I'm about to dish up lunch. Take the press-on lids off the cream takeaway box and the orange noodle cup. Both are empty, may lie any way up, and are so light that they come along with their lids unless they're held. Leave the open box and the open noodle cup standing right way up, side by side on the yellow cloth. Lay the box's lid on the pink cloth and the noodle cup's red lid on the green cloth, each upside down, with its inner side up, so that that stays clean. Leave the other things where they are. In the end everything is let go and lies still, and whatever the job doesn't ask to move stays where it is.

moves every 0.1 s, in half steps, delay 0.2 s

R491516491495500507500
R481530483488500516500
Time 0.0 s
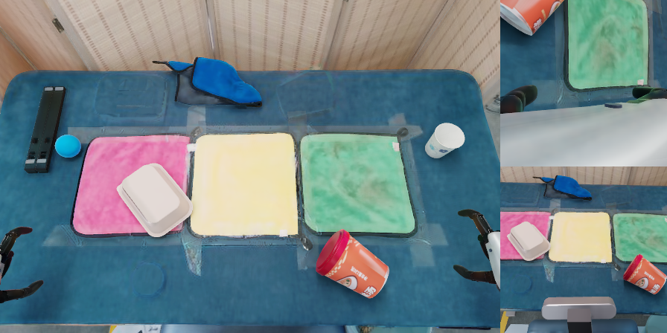C566 R603668284461581544503453588096e620598203 L396666276544576548487452587094e382597200

R474554466476502531500
R472568454470504544500
R473580447458510553500
R476582445452514558500
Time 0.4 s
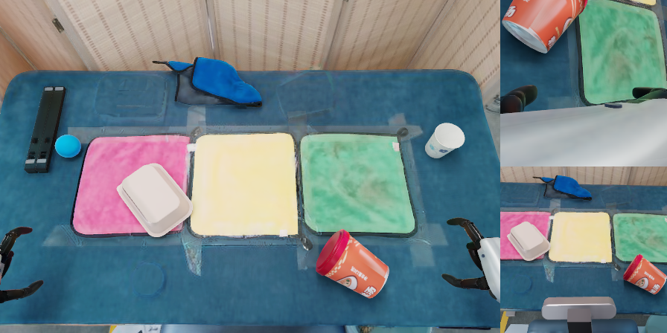C566 R597677278443575534513468594096e620598204 L396666276544576548487452587094e382597200

R475574450453518560500
R475570454453522556500
R466562466456526552500
R459554475457528547500
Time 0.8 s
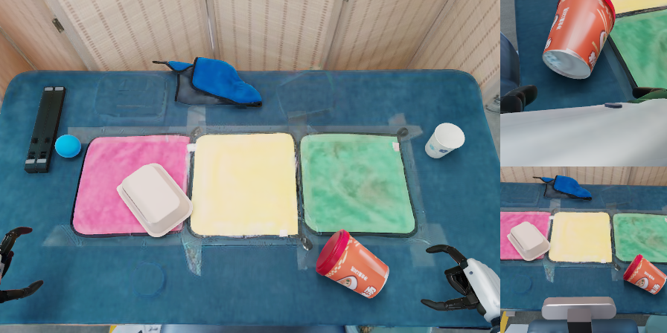C566 R592692267417552522532511594096e620599205 L396666276544576548487452587094e382597200

R451538490464524538500
R451528502471520530500
R458514512484514520500
R467506511491510512500
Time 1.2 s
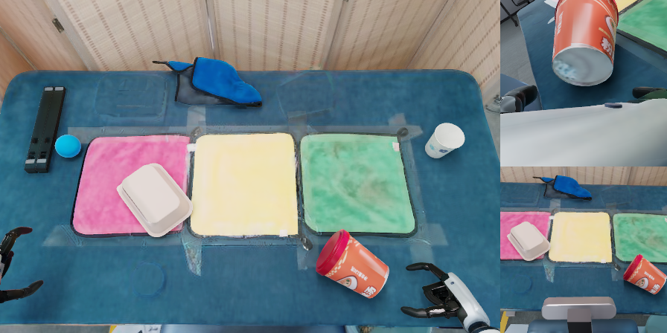C566 R584701265410534527541545580096e619599209 L396666276544576548487452587094e382597200

R482502508496504505500
R490498503
hold
hold
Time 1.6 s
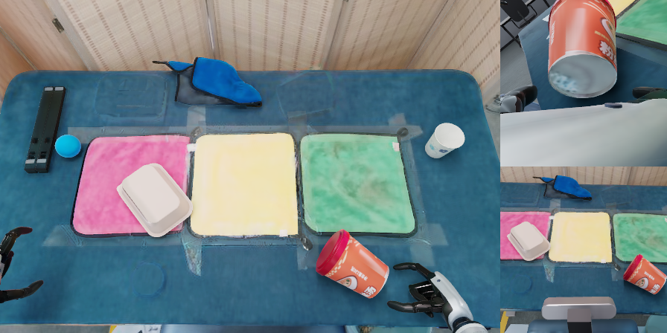C566 R580701266409530529541550576096e619600212 L396666276544576548487452587094e382597200

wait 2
R492500507
R483502511
R475500514
R475500512
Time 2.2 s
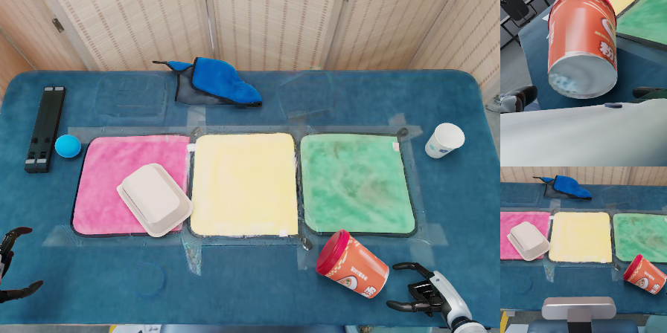C566 R578702267409531529541550576096e618600213 L396666276544576548487452587094e382597200

R477500513
R477500513
R475500512
R475502512
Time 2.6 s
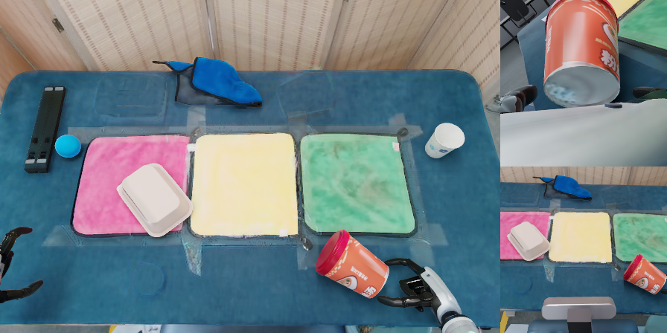C566 R574702269409531529541550576096e618602215 L396666276544576548487452587094e382597200

R484500509499502503460
R493500504498502501460
R500502500500500500460
R502502499500500500460
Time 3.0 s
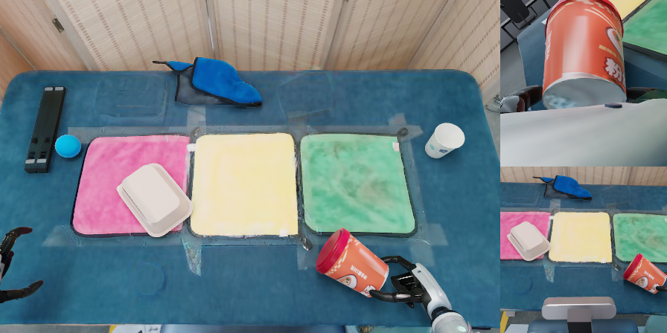C566 R571702270409530530541551576083e617603217 L396666276544576548487452587094e382597200

R502502499500500500460
R502482499
R502464499
R501444502
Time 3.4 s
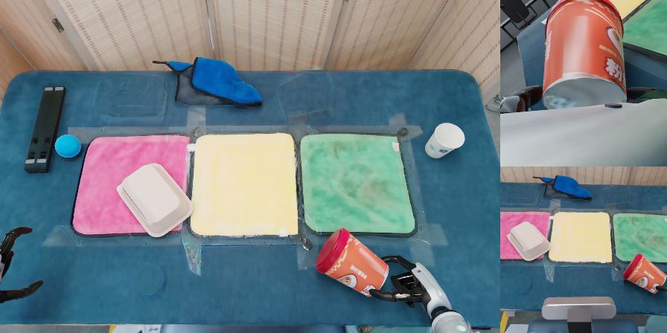C566 R571701270409530529541551576082e617601217 L396666276544576548487452587094e382597200

R500434504
R501456506
R503484505
hold
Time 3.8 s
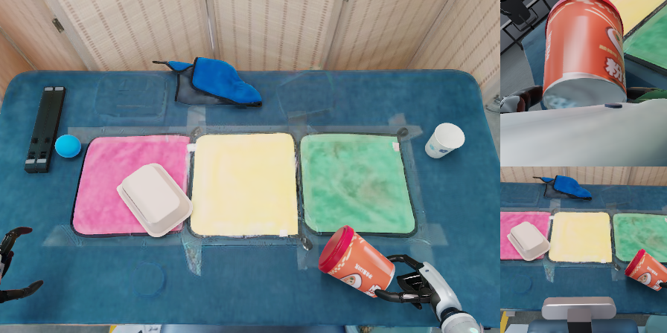C566 R571691270409530529541551576082e618593217 L396666276544576548487452587094e382597200

hold
hold
hold
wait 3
R494492517502488492490 L524506507497504499500
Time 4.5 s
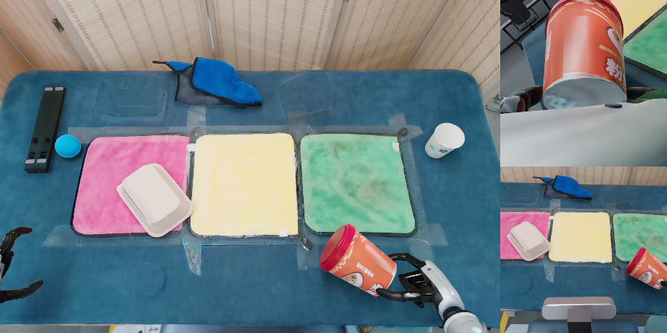C566 R571691270409530529541551576082e618591218 L396666276544576548487452587094e383597201

R486486533505476484490 L547512515494506497500
R479472553510460472490 L586518528490510494500
R473466563513448465490 L607522537490514494500
R471458571520438457490 L629522543488516491500
R471456571522434453490 L633526546486514492500
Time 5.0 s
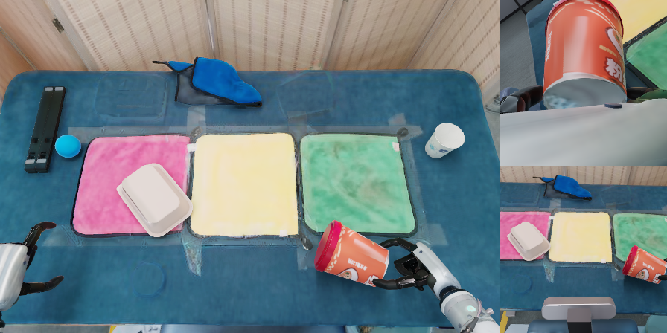C566 R567687279411546507528540588082e614585225 L411670281549577540493458590094e384598206

R471454568527434453490 L640526546486514492500
R474458565530436451490 L639526544486514492500
R475462562532438450490 L639526544485516490500
R472462561533440452490 L639528544484516491500
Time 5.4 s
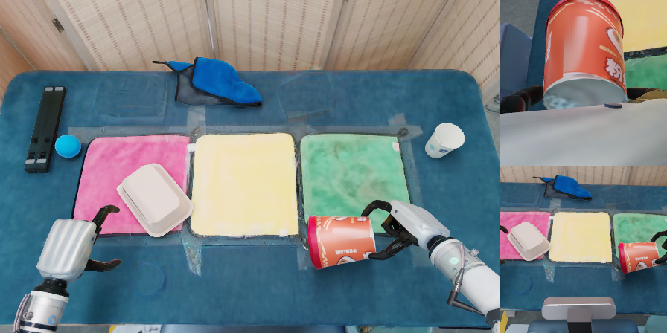C566 R562679292436575481492518598082e606574235 L438676291555579527500467594094e388604218

R475466557537442452490 L641528544484514493500
R475470555540442453490 L641528544486514492500
R475476550543446453490 L640530542484514493500
R474480548545446453490 L641530541484514493500
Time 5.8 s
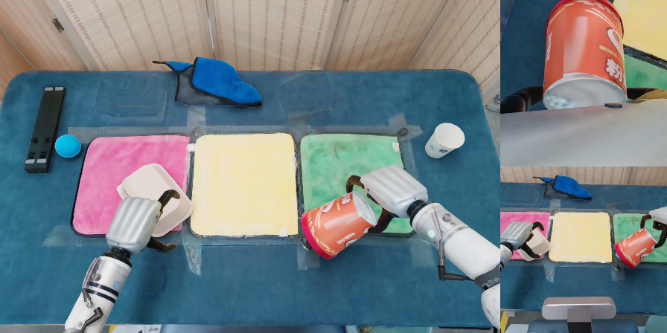C566 R557672304476596485454502589082e600570240 L466682300562578513509477597094e399611233

R475490541546450454490 L642530538484514493500
R478498542548452455490 L641534536483514494500
R481516529544458464490 L641536532483514494500
R484526520542464468490 L643538528483516494500
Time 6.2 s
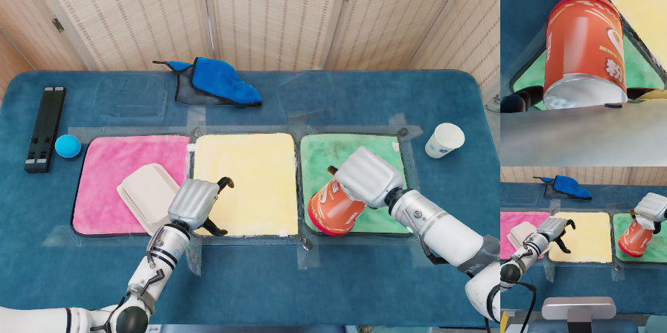C566 R554669314512598518424498565082e596573245 L494689309565576499517487598094e417616246

R492542507527478478490 L629542518483516494500
R495550498515488490490 L612542509485514494500
R499548498506494494490 L582540496489510497500
R498542496 L561536487492508498500
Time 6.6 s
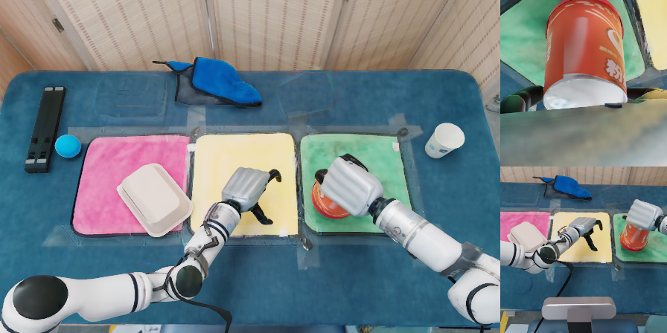C566 R552675317523587543413499548082e595583248 L518697314568572484525497597094e436620251

R499522498 L542530488
R501508497 L531526490
L519514494
L509504495
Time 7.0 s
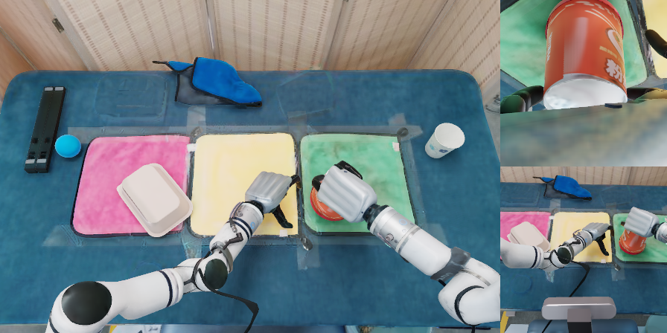C566 R551680317523587543412500548082e595589249 L528704313568571480528501596094e446624250

hold
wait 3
L505496502
L510492501
L512492500
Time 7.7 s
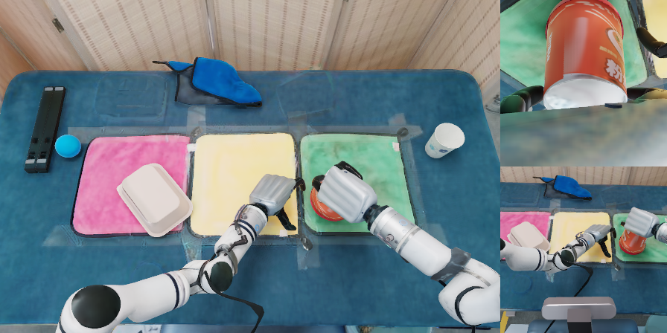C566 R551680317523587543412500548082e595589249 L529704312568571479529501596094e448625250

L512492500
L511494499
L508498498
L506500499
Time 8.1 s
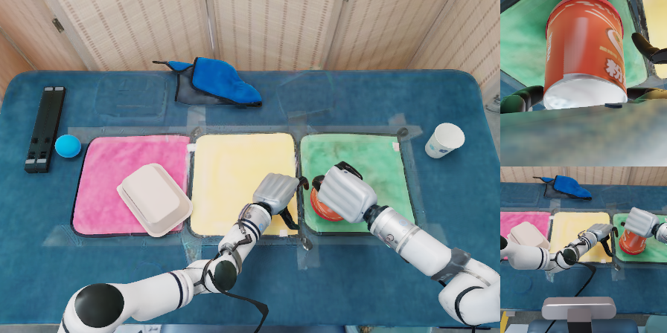C566 R551680317523587543412500548082e595589249 L531703312568571479529501596094e449624250

L506500499
L506500499e514490504
L506500499e515490506
L504500500
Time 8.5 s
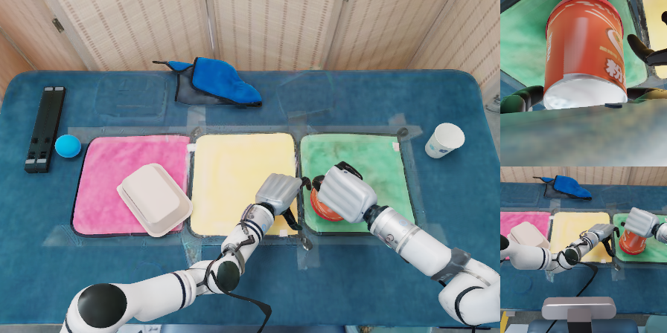C566 R551680317523587543412500548082e595589249 L533703311568570479528501596094e450624250

L503500501
L504500500
L506502499
L506502499
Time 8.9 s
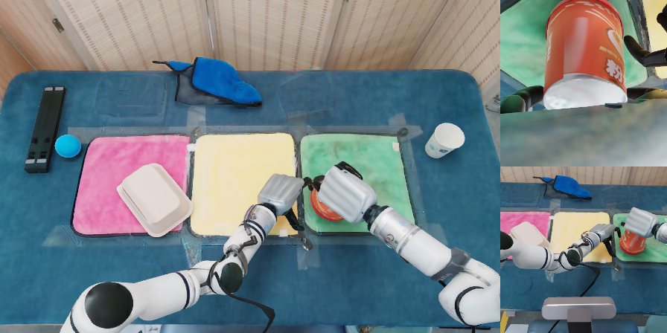C566 R551680317523587543412500548082e595589249 L534702311568570479529501596094e452623250

L505500497
L507500496
L509500495e515492503
L511500496e517490502
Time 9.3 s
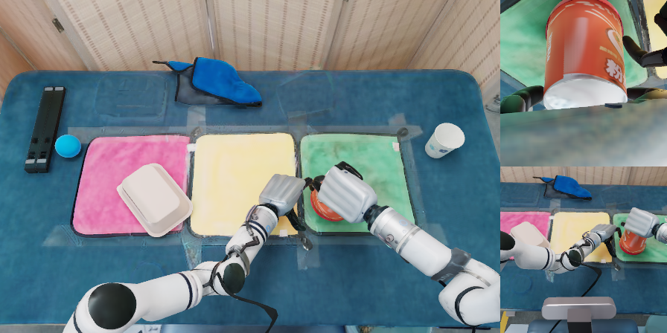C566 R552680317523587543412500548082e595589249 L534703311568570480528500596094e453623251

L500500500500500500500
L500500500
hold
hold
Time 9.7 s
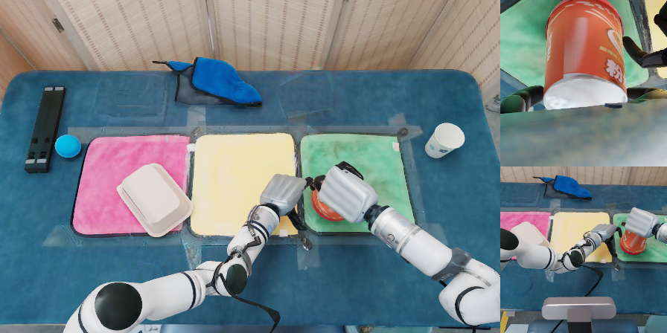C566 R552680317524587543412500548082e595589249 L535703311568570480528500596094e455622251

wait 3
R498496501
R498490501
R498486501
R499482503
R498478505
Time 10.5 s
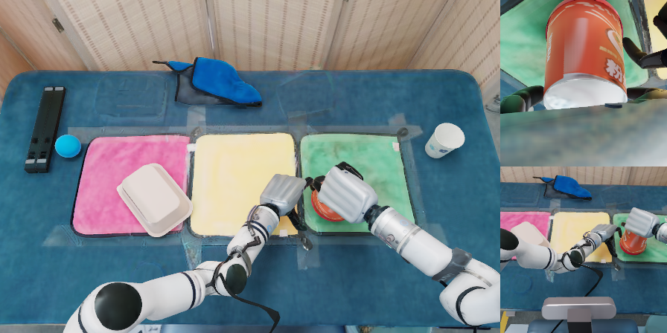C566 R552680316523588542412500548082e595587249 L535703311568570480528501596094e455622251

R499476507 Le509492504
R499474507 Le509490504
R499470507
R499468507
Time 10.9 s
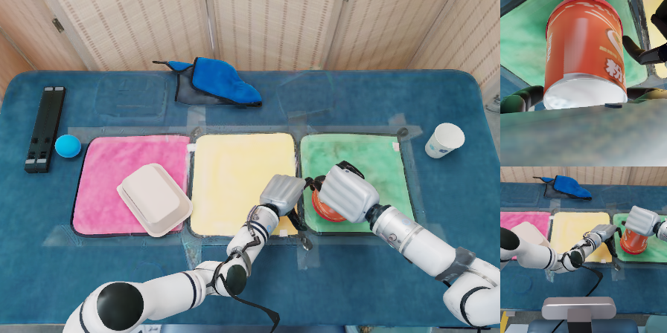C566 R552677316524588542412501548082e595584249 L535703311568570480528500596094e455621251

R498468508
R499466507 L492486502
R503464505 L482468505
R504464507 L479466512
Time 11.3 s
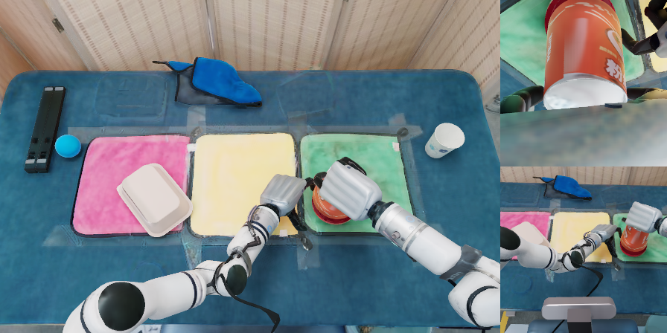C566 R551672316523588542412500548082e595580248 L535702311568570479528501596094e454620252

R504470507 L478472514
R503482505 L488486507
R503490505 L493496504
R503494505 L496502502
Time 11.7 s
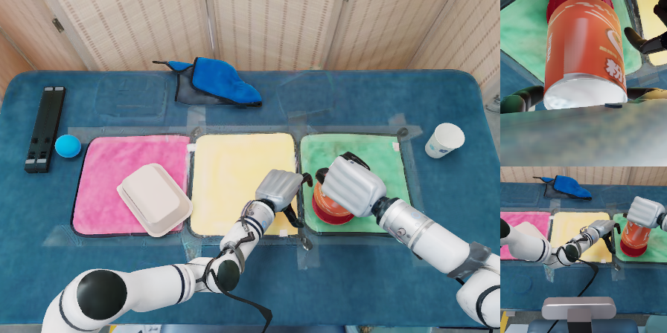C566 R551667316523588543412500548082e595576247 L532696312568570480528501596094e451616255

R503494505 L495502503
R501496506 L495500503
R500496504 L496500502
R502496504
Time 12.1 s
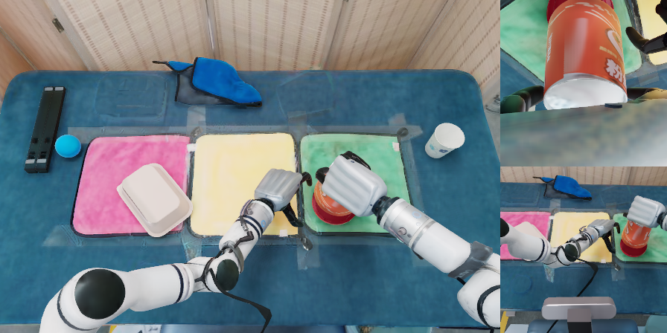C566 R551667316523588542412500548082e595576247 L532696312568570480528501596094e451615255

hold
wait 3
R496500484494506510490 L488488495501498497492
R491500466487514521490 L475476488498496492492
R488502454475524534490 L447462483495492482482
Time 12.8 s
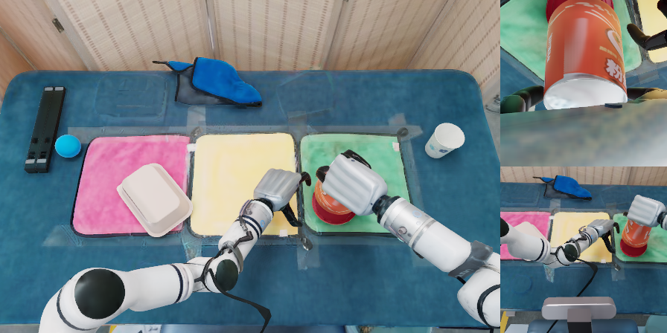C566 R551667316521588542413498549082e596576246 L531695312569570480527500596093e447614255

R489500451470530544490 L429448480493488474485
R491500455468536554490 L407434476490482465476
R493502458465538561490 L395424471486480458482
R494502460466538562490 L397426470485478451481
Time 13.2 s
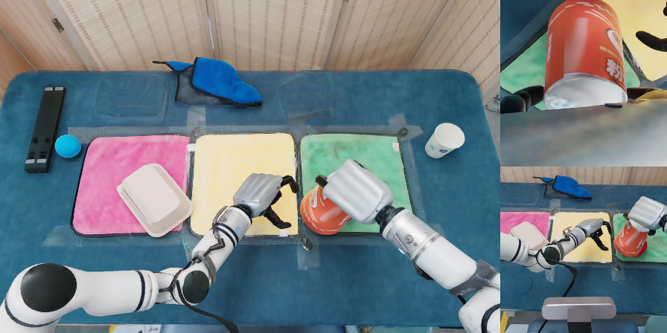C566 R547666305492598517431482570082e601577242 L516683305585550482518503598058e427613251

R495502462468536561490 L408428471485478449488
R495504462468536566490 L449450473487484457500
R495506462469534568490 L484466479490488465500
R492506456472532566490 L515482482492494477500
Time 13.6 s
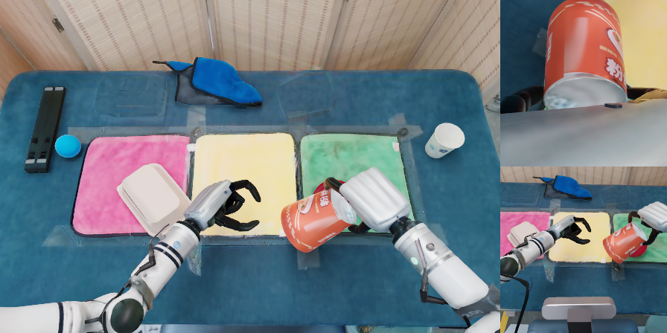C566 R546666299454589503459476588082e606582237 L501671301598519491507509599042e409615242

R491506455476530564490 L522496490495496487500
R487504452480526555490 L514498497499498494500
R488506454484520545490
R487502459489514534490
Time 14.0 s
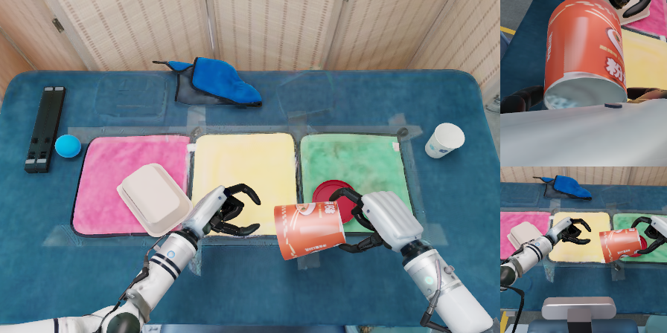C566 R544667290420561503489481598082e612592230 L505669298600507494505513599042e407619238

R492504465492508523490
R494502481495504512490
R498504492
hold
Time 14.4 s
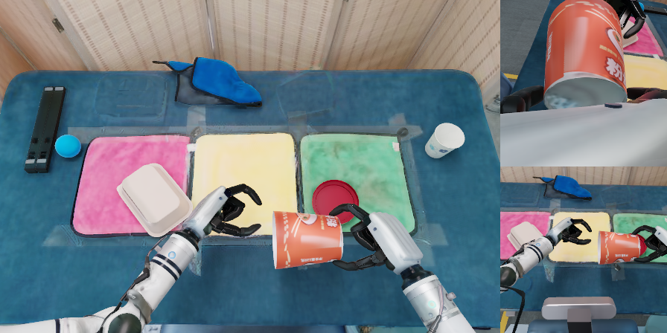C566 R542667284411546505499486599082e614599226 L504669298600507494505513599042e407619237

hold
hold
L509506504500500491500
L519512505499502482500
L529512498501504490500
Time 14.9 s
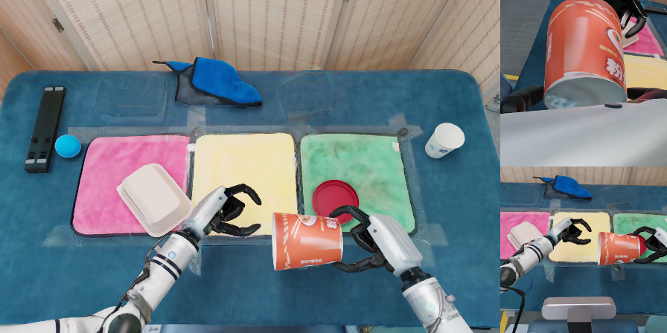C566 R542667284411546505499486599082e614599225 L505669299600504495505512599042e408621237

L533504493
L532498496
L527498499
L520498498
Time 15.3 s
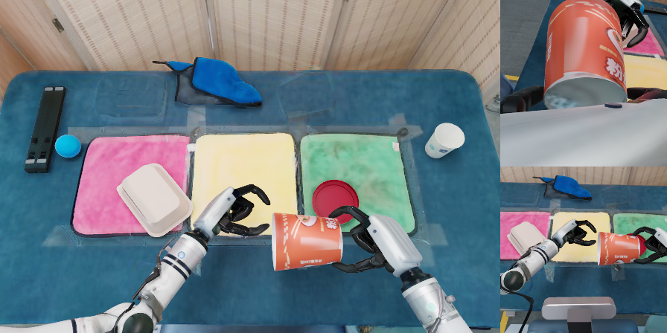C566 R542667284411546505499486599082e614599225 L510670299600500493507511599042e411625236

L517498498
L517498498
L515498498
L513498499
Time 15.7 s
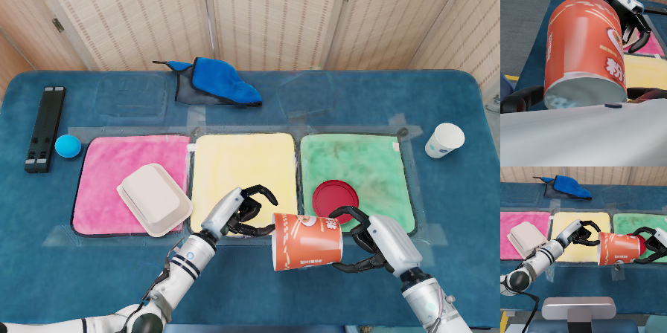C566 R542667284411546505499486599082e614599225 L514671298600500493507512599042e414627237

L516498500
L515498498
L507498501499500498460
L503500501499500498460
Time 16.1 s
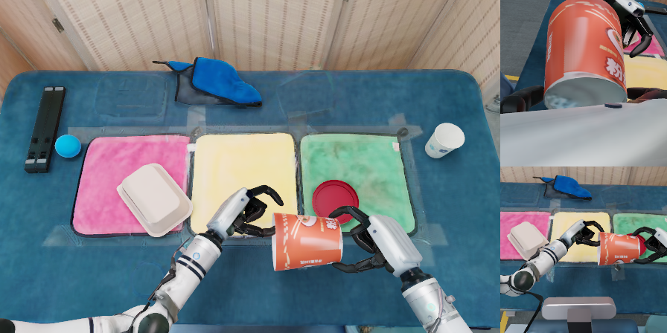C566 R542667284411546505499486599082e614599225 L516670298600500493507512599042e415627238

L502500499500500500492
hold
hold
hold
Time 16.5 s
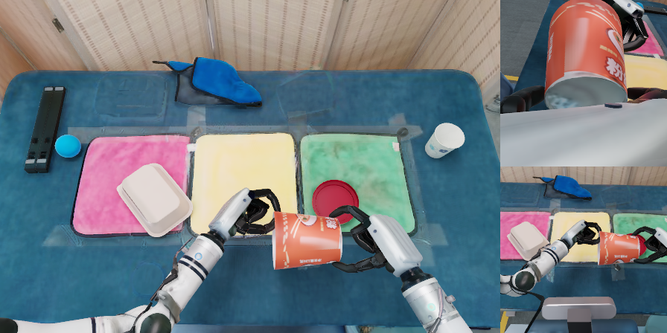C566 R542667284411545506499486599082e614599225 L517670298600500493507512599002e416628238

hold
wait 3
R500500500500500500517
R500500500500500500517
R500500500500500500513
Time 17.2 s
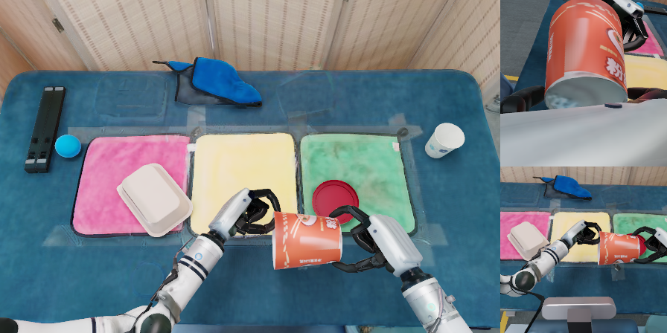C566 R542667284411545506499486599082e614599225 L517670298600500493507512599002e416628238

R500500500500500500505
hold
hold
hold
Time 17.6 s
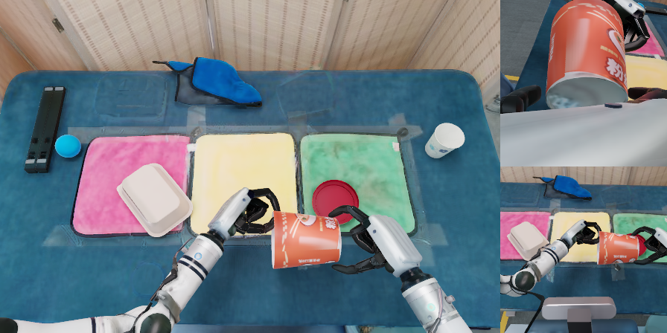C566 R542667284411545505499486599088e615598225 L516670298600500493506512599002e416627238

R521488500
R542478497
R570472498506504490500 L487496518504502511500
R586470498511506483500 L474494535508504523500
R601492501518514467500 L454472562515506540500
R609520504526518452500 L447456573519510556500
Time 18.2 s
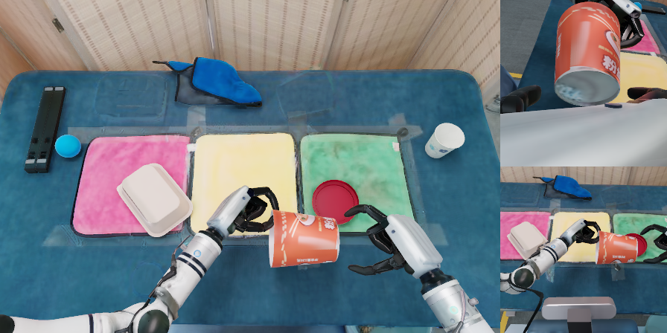C566 R553661283413549508500484599088e617592221 L514670302599509492507509599002e415620242

R591528503518518463500 L441442587522512565500
R567524502512514475500 L438444587523516574500
R545514503507508487500 L442460582522520577500
R532508500503504494500 L445478578522522577500
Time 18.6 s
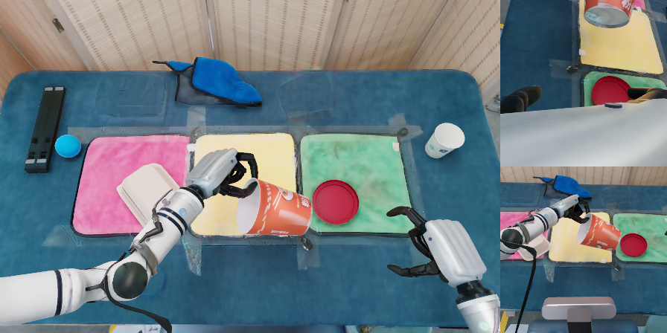C566 R572666284432569525504469595088e619592215 L500661320577562488518497598002e420591253

R516504500 L449510569519526576500
R505502502 L453534565517528577500
L463564553516530574500
L472580541513530568500
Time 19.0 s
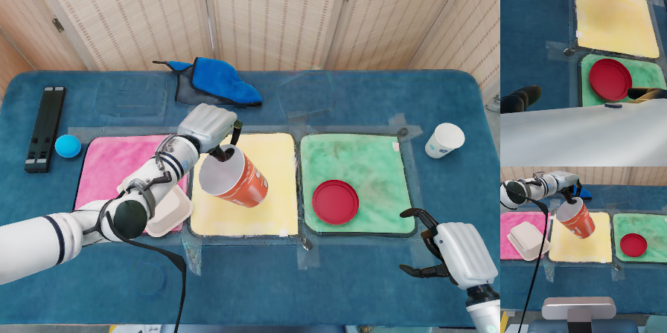C566 R575667284434570527504468595088e619593214 L489662334535593489535497593001e433576257

L484586520506522549500
L492580507504514532500
L495562498502508515500
L498546496
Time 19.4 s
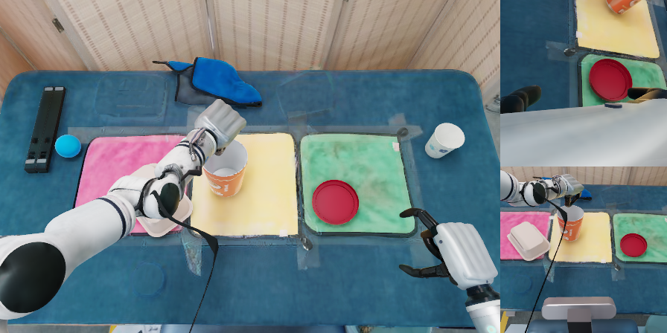C566 R575667284434570527504468595088e619593214 L486678340498600494550506587000e448581259

L494522501
L496510500
hold
L496502500
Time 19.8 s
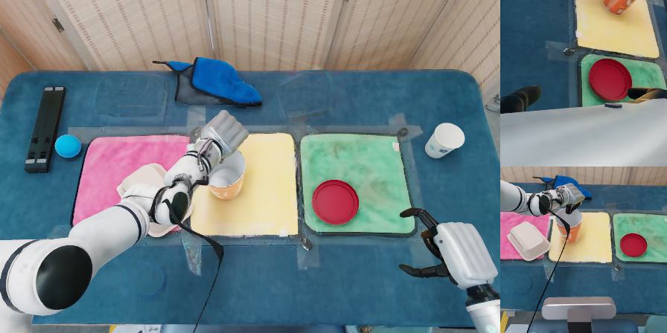C566 R575667284434570527504468595088e619593214 L486683340496600494551507586000e450587260

L496504497
L496504497
L497502499
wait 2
L496476497500502500514
L496450493502504499509
L487444477507510496528
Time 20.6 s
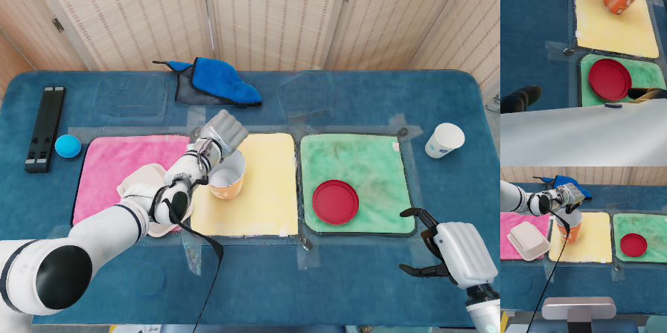C566 R575667284434570527504468595088e619593214 L485683339496600493551508585001e447585260

L477454458511516494527
L465466453509516495514
L475470471509510495500
L481484474508510493510
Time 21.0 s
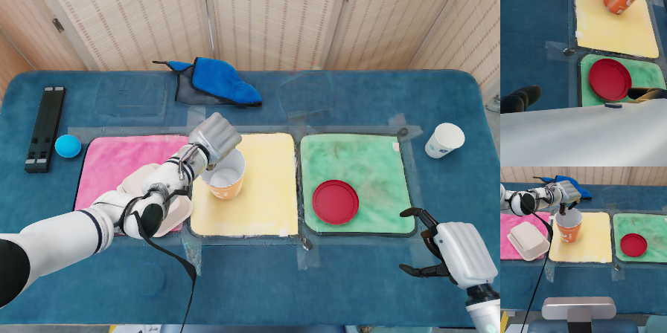C566 R575667284434570527504468595088e619593214 L481674331498600498559503581027e437578258

L483496468506510494510
L480502472505508497506
L487498480505508497500
L490498485504506498500
